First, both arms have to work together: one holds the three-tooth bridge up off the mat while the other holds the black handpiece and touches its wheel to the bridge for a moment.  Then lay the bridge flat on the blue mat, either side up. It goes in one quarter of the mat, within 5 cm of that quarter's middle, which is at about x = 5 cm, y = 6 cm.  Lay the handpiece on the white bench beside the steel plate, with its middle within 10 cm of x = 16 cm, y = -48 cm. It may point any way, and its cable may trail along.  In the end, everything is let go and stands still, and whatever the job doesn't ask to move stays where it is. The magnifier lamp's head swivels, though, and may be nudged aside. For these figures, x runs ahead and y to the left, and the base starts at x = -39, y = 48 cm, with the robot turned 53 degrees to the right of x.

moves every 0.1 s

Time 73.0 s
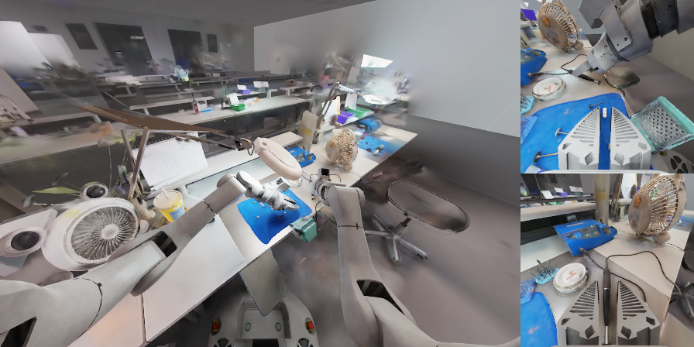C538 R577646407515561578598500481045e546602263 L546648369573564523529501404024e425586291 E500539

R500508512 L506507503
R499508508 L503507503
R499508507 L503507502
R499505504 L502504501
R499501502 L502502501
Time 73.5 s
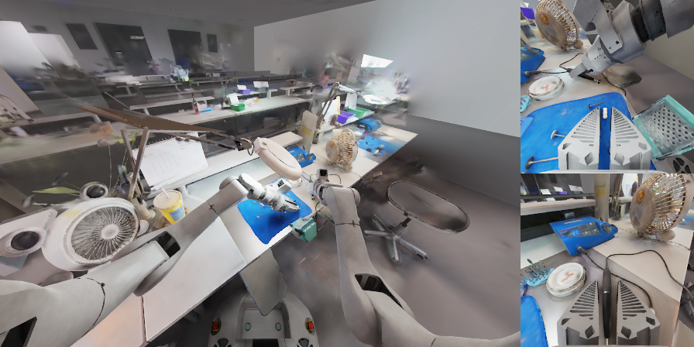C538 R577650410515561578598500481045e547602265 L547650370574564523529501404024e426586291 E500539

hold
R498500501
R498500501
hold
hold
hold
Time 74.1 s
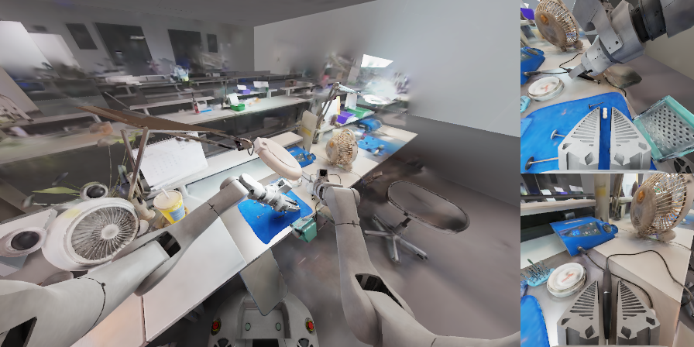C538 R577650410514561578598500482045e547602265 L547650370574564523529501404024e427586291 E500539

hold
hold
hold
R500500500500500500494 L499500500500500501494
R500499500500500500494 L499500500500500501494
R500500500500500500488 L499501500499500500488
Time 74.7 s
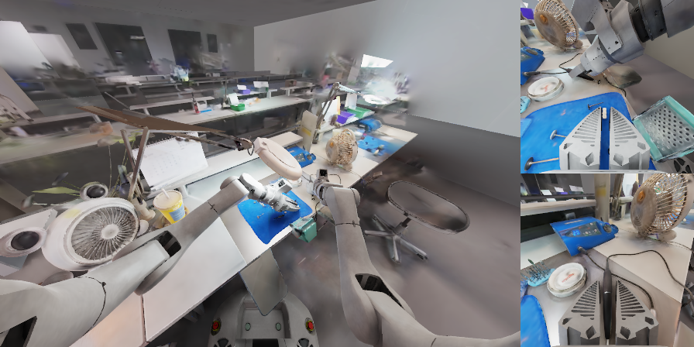C538 R577650411514561578598500482036e547602265 L548650370573564523529501404016e427586291 E500539

R500500500500500500488 L499500500499500500490
R500500500500500500488 L499500500500500500492
R500500500500500500488 L499500500500499500495
R500500500500500500488 L499500500500499500495
R500500500500500500490 L500500500500500500495
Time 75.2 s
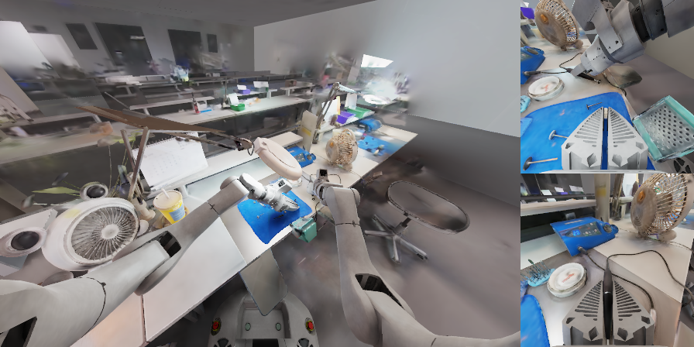C538 R577650411514561578598500482020e547602265 L547650370573564523530501404008e427586291 E500539

R500500500500500500494 L500500500500500500504
R500500500500500500494
R500491500500500500494 L500496500
R500483500500500500504 L500492500
R499478498500501503500 L501485500
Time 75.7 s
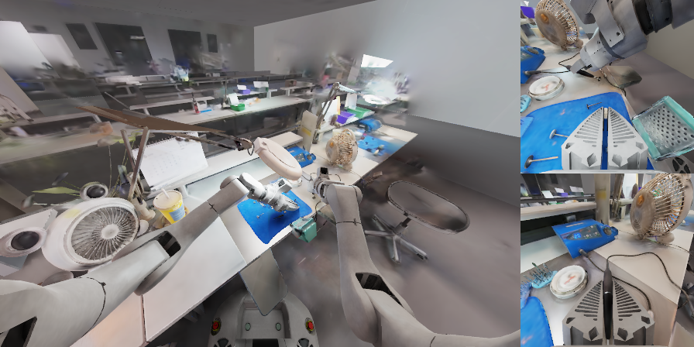C538 R577646410514561578598501482020e547601266 L547649370573565523530501405008e427586291 E500539

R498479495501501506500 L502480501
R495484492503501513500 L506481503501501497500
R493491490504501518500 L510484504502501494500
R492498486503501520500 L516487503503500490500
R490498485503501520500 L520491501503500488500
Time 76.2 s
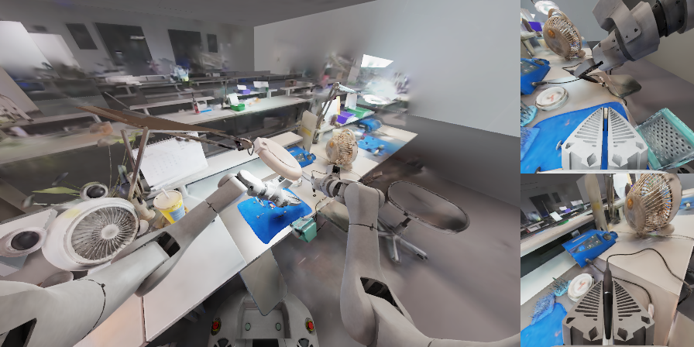C538 R576639407500557582594528480020e546601265 L550643372578557526530502405008e427587290 E500539

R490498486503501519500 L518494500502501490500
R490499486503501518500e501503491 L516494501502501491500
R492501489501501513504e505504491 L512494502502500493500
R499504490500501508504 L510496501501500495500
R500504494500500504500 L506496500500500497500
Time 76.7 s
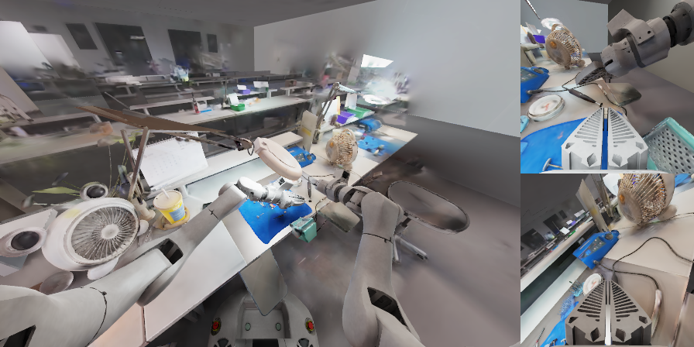C538 R573637403489552585585550481005e546602263 L555642373583549527530502405008e428589287 E500539

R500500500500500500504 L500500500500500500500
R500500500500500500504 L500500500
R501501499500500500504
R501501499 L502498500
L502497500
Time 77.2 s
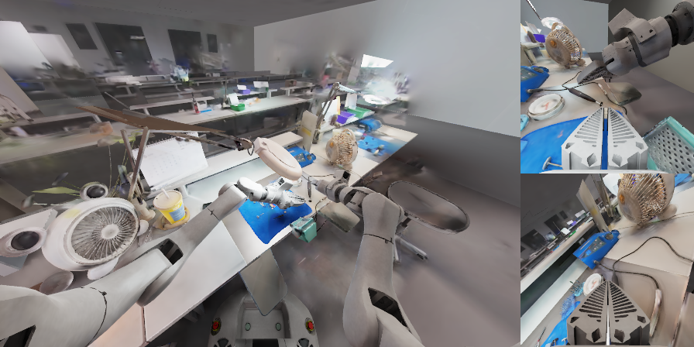C538 R573636403488552585584550481000e546602262 L555642373583549527530501405008e428589287 E500539

R500502499 L502497500
R500503497499500497514 L500498500
R500503496498501494507 L498498499
R502506492496501488512 L496498498
R501508489495501484508e501504485 L494499497
R500510486494501480521e502505482 L491501497
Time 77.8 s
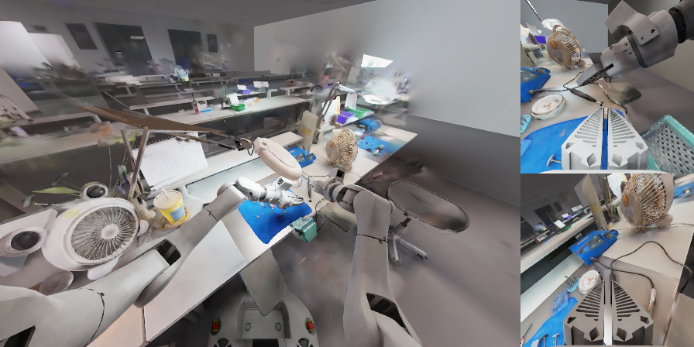C538 R572638400498557582592533479018e545603259 L553642373583549527530503405008e427590287 E500539

R501510485494502478516 L491501496
R503508486494502479519 L492500495
R503507488495502482512 L493499495
R503506490496501487511 L495499496
R503506492497501491506e505502495 L497500497
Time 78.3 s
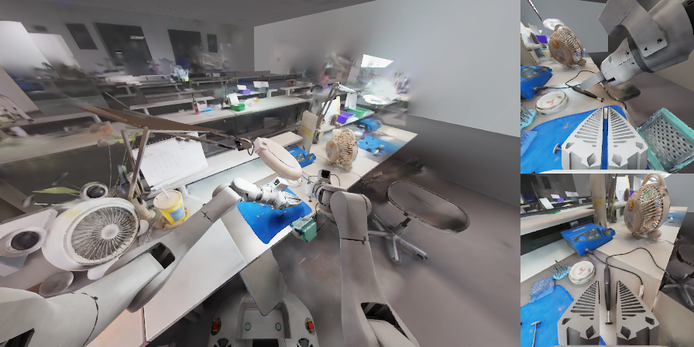C538 R571640396518560578597504475042e544604254 L550642372583549527530503405008e424590285 E500539

R504505495498501495500e506502497 L499499497
R501504497 L500499498
R501502498 L500499498
R500502498 L500499498
R500502499 L500499498
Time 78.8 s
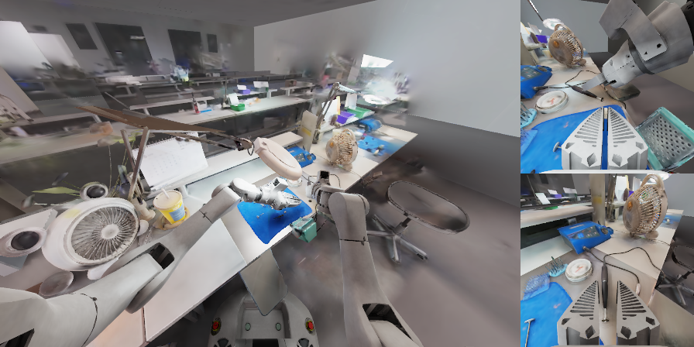C538 R572641395520561577597501475043e545604254 L549642371583549527530502405008e424590285 E500539

hold
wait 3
R500503505
R500506511500499500500
R500507520500498500500
R500508526501497500500
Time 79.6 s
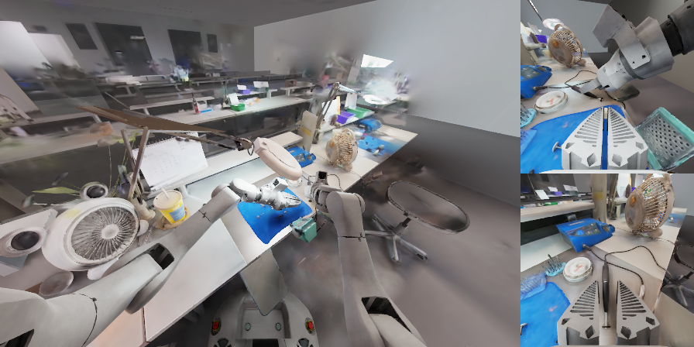C538 R572645399518562577597500476043e546604256 L549642371583549527530502405008e424590285 E500539

R501507523
R502505517
R501505512
R500505510
R501505508
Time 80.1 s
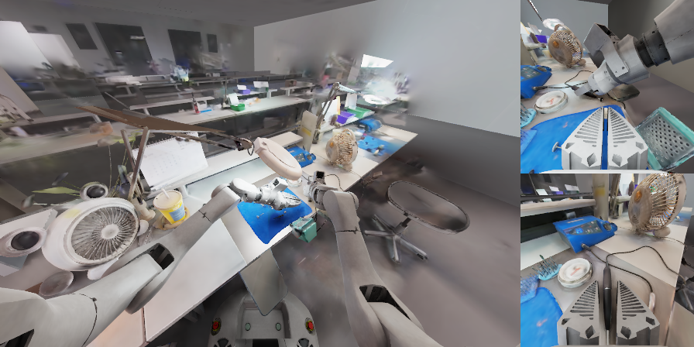C538 R572649405518561577597501477043e549603260 L550642371583549527530502405008e424590285 E500539

R501504507
R501501505
R501500503
hold
hold
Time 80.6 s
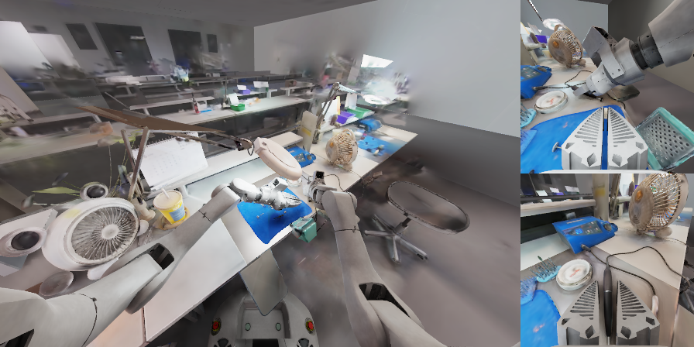C539 R572651404516561578598501478043e550605259 L550643369583549528531502405008e425592281 E500539

hold
R501500501499499499494
R501500501499499499494
R500500500500499500488
R499500500500500500488
R501500500500500500488
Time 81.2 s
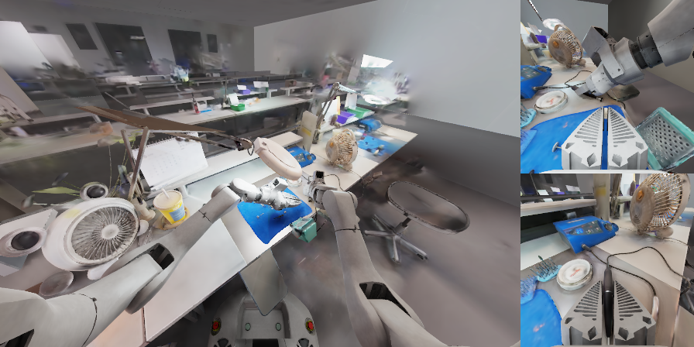C539 R572651405516561578598501479024e551605259 L550643369583549528531502405008e425592281 E500539

R501500500500500499488
R501500500500500500489
R501500500500500500490
R501500500500500500494
R501500500500500500494
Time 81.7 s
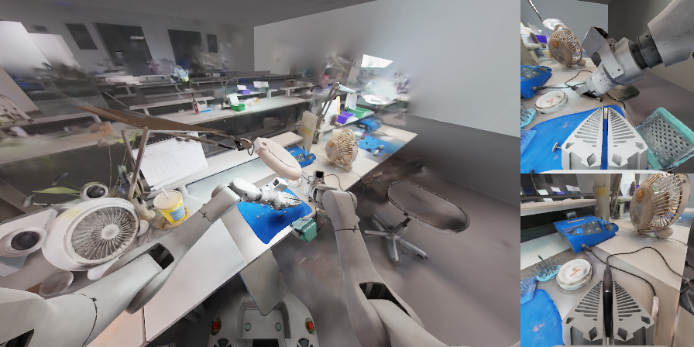C539 R572651405516561578598501479020e551605259 L550643369583549528531502405008e425592281 E500539

R501492500500500500494 L502500501
R500483500500500500504 L503499501
R500477500501500503500 L505499501
R499476499502500506500 L506499503500500499500
R497483497503500513500 L508500503
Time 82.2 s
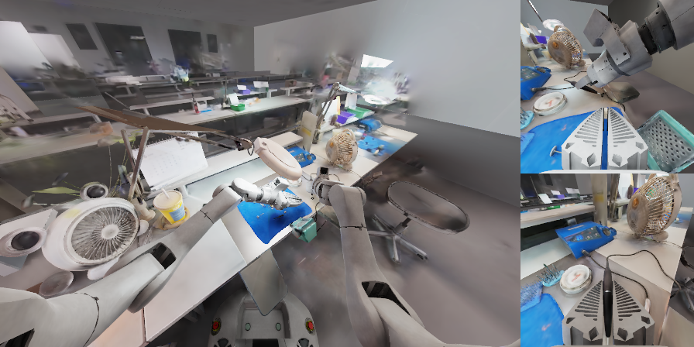C539 R573644404513561578598506479020e551605260 L551643369583548528531501405008e426592281 E500539

R495489496504500519500 L510499503
R496495493505500520500 L510498504
R494496492505500520500 L509499505500500499500
R495495492504500519500 L507500504
R495494494504500519500 L507499503
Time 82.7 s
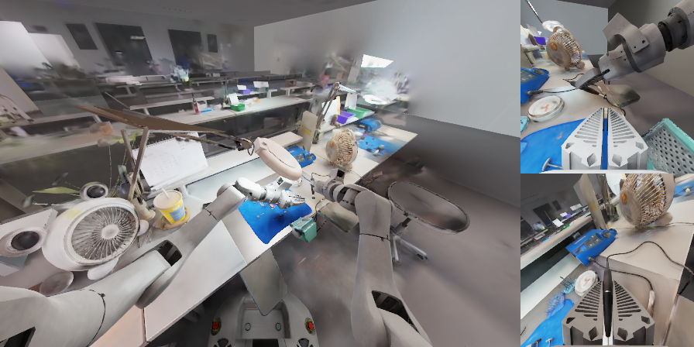C539 R573640400494556583590540480020e551605258 L555642370584546527530500405008e429592283 E500539

R494497495503500514500e507503494 L506499502
R495499496502500510500e509503493 L504500503
R501500498501500504500 L501501503
R502500500 L500502502
R498498501 L500502502
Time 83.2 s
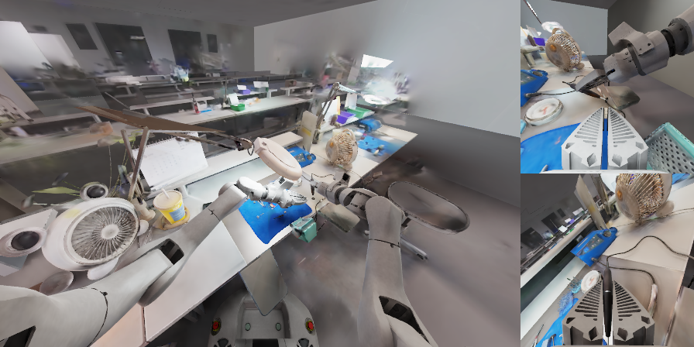C539 R573640399488553584585549481020e553606257 L557641370585546527530500405008e430591284 E500539

R498498501 L500502502
R498498501 L500502502
R498498501 L499502501
R499498501 L499502501
hold
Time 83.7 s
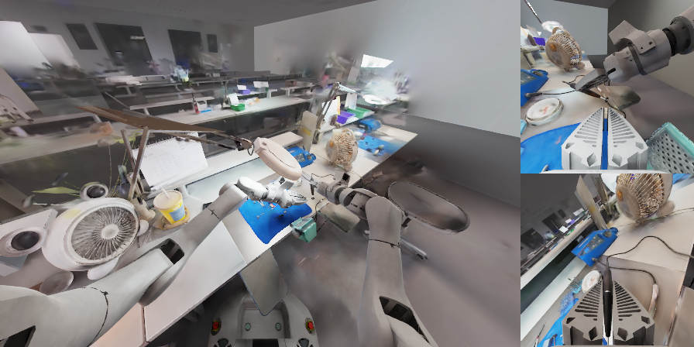C539 R572640399487553584584550481020e553606256 L557641371584546527531501405008e430591284 E500539

hold
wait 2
R494500498
R488500495
R488503494
R492504496
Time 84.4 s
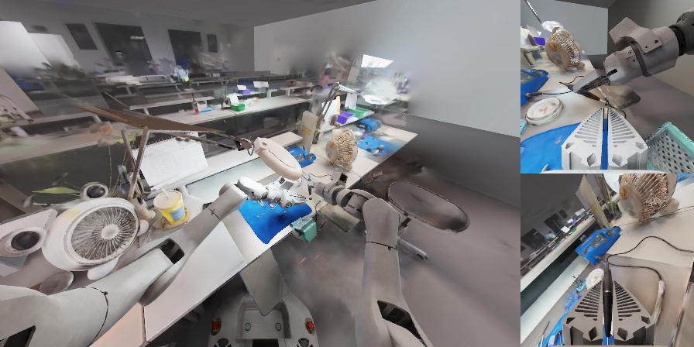C539 R568640398486552584584551482020e552606254 L557642371584547527531501405008e430591284 E500539

R495504497
R495504497e504502492
R499504498e506502493
R501504498
R501503498
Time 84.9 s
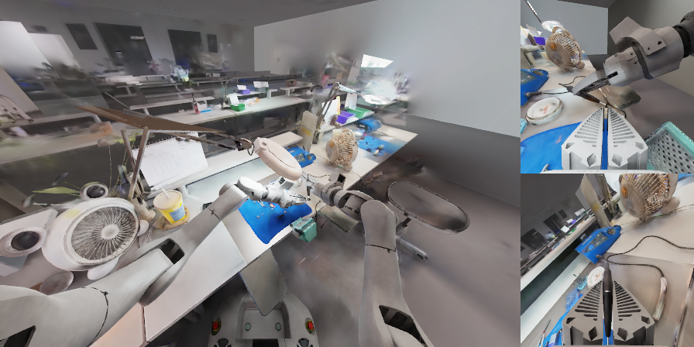C539 R567640397487552584584550482020e553607253 L557642371584547527531501405008e430591283 E500539

R500502499
R500502499
R500502499
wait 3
R507500502 L493500496500499500500
R515498504 L486500492500498501500
R526497512500499497500 L473503485499497503500
R530497518500497493500 L464504480498497505500
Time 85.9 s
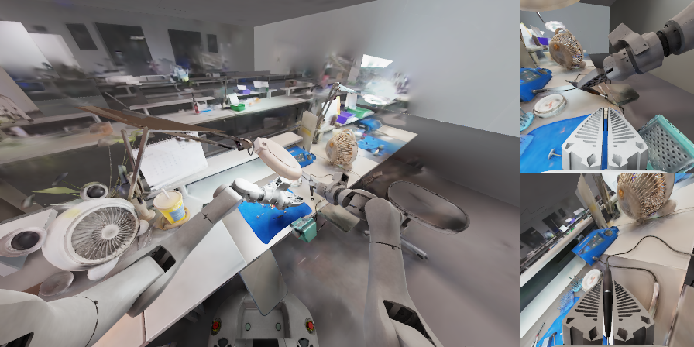C539 R573641399487553584586548482020e558606256 L550641367582549530533502406008e425593278 E500539

R542498526499495488500 L458506476497496505500
R551499532499493484500 L457506475497496505500
R555497536499493483500e557483533 L457506472497496505500
R559495538499494482500 L458506472497496505500
R561493538499493482500 L458506472497496505500
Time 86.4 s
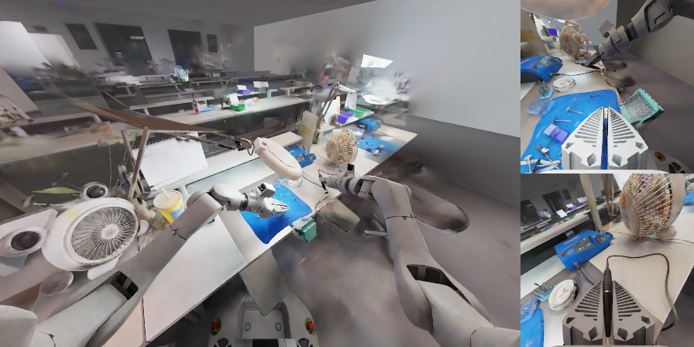C539 R593644414490559580597525493020e579600269 L529641357575556534540502408008e411593265 E500539

R563492539500493482500 L458506472496496505500
R561491537500495483500 L459506472496497505500
R557490535500495484500 L460506471497497505500
R539500525501497490500 L471514476497498504500
R526509516502499495500 L481523481497499503500
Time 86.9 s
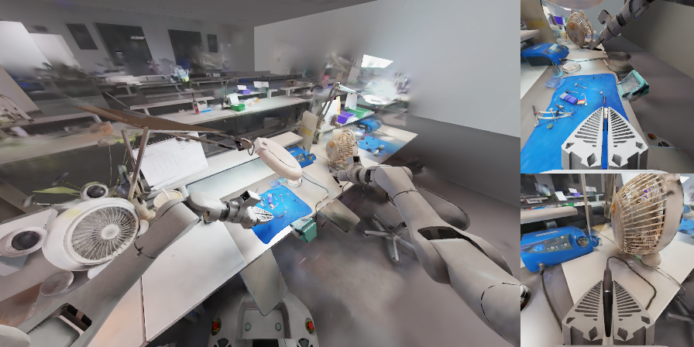C539 R615646428497562579600502503020e591588283 L512645346569563535545501411008e402590252 E500539

R510515507 L491521491
R505512504 L495517497
R501508503 L498513499
R500507502 L499511499
R501502503 L499507499
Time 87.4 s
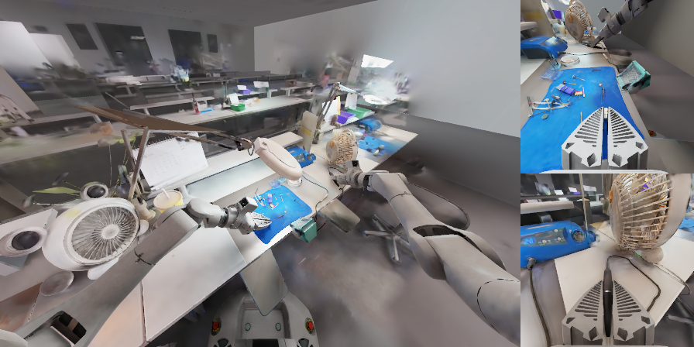C539 R617651429497561579600501503020e590588284 L510651345568564535545501411008e401590250 E500539

L499504499
L499502499
L499502499
hold
hold
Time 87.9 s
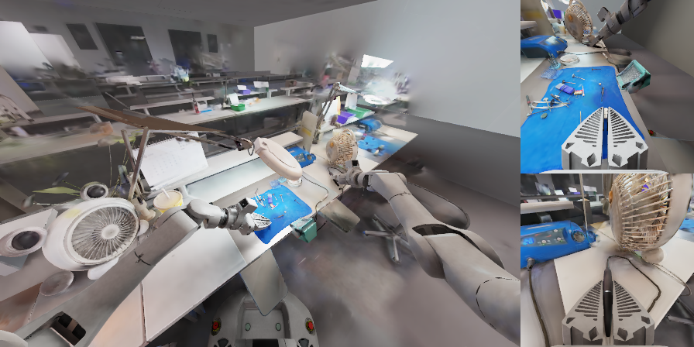C539 R617651429497561580600501503020e590587285 L510651344568564535545501411008e401590249 E500539

hold
R500501499500500500526 L499501500500500500519
R500501499500500500526 L500500501500500500519
R500501499500500500517 L500500501500500500513
hold
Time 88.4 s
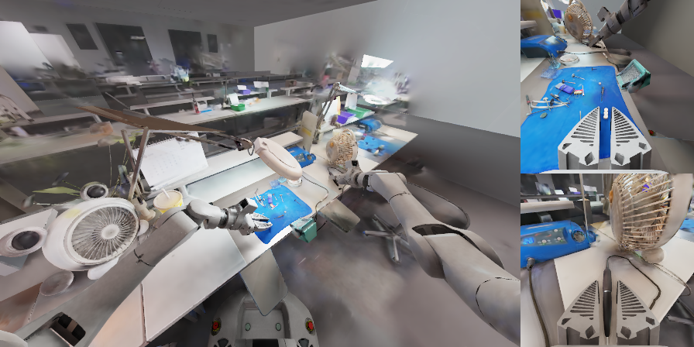C539 R617652429497561579600501503043e590588284 L510652344568564535545501411025e401590249 E500539

hold
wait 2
R501494496 L498494499
R501488493 L496489498
R501481486 L491481494
R501477480 L488478489
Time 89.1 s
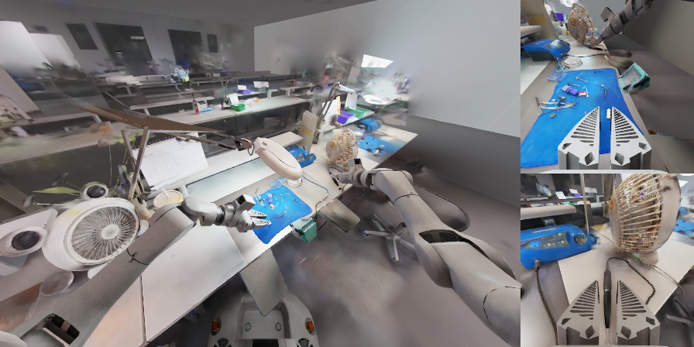C538 R618644427498560580600501502044e591588282 L507644348568564535544502410025e398587252 E500539

R501477475 L485478486
R500477472 L484479485
R499483477 L488485486
R498489484 L493490488
R499495492 L498495492
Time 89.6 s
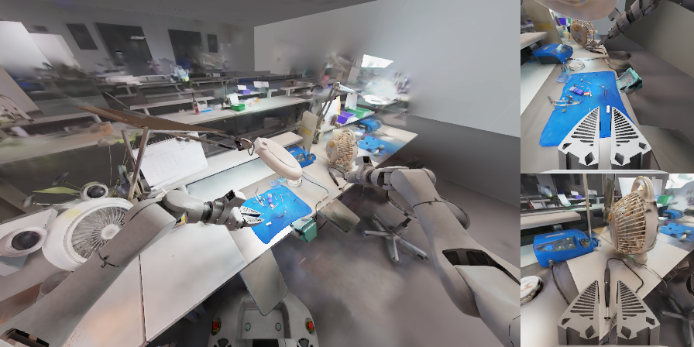C538 R618635417498561580600500502044e596590273 L500636344568564535544502410025e393583248 E500539

R499498498 L501499494
L502500495
R499498500 L502500496
R499498500 L502499496
L502499496
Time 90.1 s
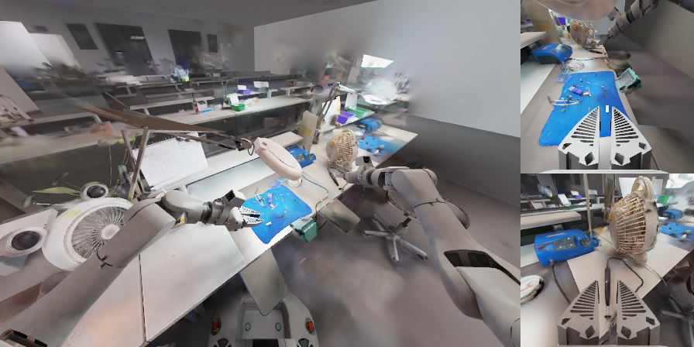C538 R618635417498561579600500502044e596590272 L500636343569564535544502410025e393583248 E500539

L501500497
hold
hold
hold
hold
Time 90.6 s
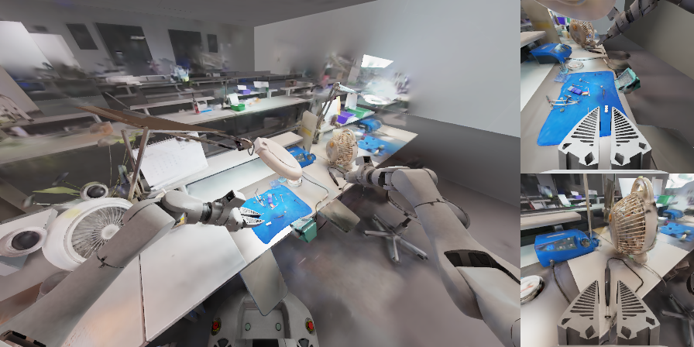C538 R618635417498561579600501502044e596590272 L500636343569564534544501410025e393583248 E500539

hold
hold
hold
hold
hold
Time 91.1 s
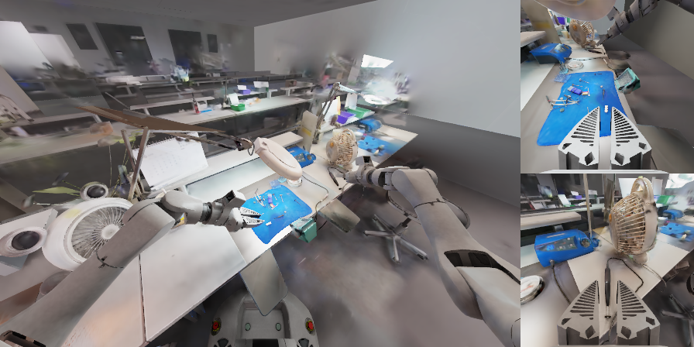C538 R618635417498561579600501502044e596590272 L500636343569564534544501410025e393583248 E500539

hold
hold
hold
hold
hold
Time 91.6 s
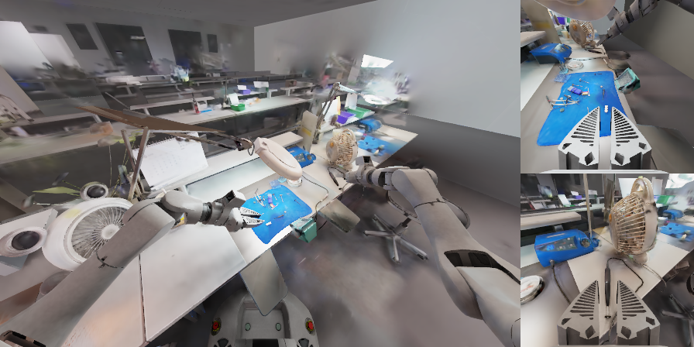C538 R618635417498561579600501502044e596590272 L500636343569564534544501410025e393583248 E500539

done
